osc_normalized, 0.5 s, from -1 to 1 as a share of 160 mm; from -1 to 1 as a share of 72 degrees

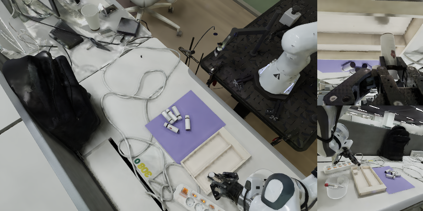R 584 116 90, 2 -72 -70, 100 -2 4, 22. Camera 847 67 1041, -29 -33 -90, -76 65 1

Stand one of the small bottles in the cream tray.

[-0.001, 0.001, -0.047, 0.002, -0.001, -0.002, 1.00]
